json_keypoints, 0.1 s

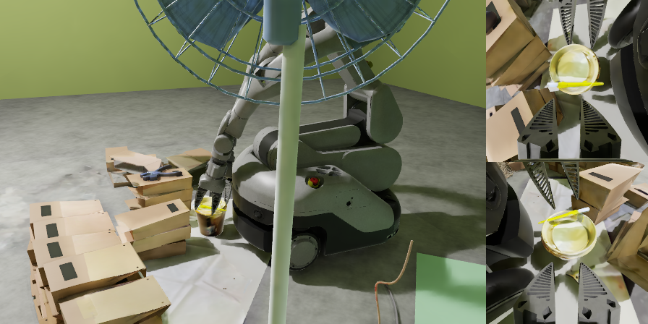R 341 -270 105, 32 41 -86, 79 -61 0, 62. L 446 -120 156, 18 -28 -94, -86 42 -29, 61. Camera 862 1410 936, -33 -88 -34, -93 36 0
{"right": {"points": [302.1, -318.3, 207.4, 308.1, -244.4, 104.6, 373.0, -294.8, 104.9]}, "left": {"points": [424.0, -87.2, 269.2, 411.2, -103.2, 144.2, 480.9, -137.7, 168.0]}}

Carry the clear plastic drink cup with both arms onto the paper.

{"right": {"points": [300.2, -319.8, 211.7, 306.7, -245.9, 108.8, 370.7, -297.4, 108.7]}, "left": {"points": [422.3, -88.8, 266.2, 408.7, -104.6, 141.0, 479.4, -139.9, 165.1]}}
